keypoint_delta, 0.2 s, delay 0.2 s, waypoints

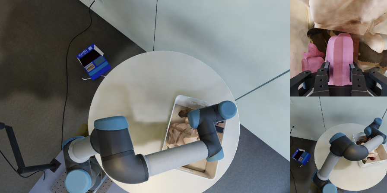R 339 1142 166, -1 100 1, -95 -1 31, 28. Camera 1263, 0 97 25, 100 0 0

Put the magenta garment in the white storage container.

R485459503474500507527501490
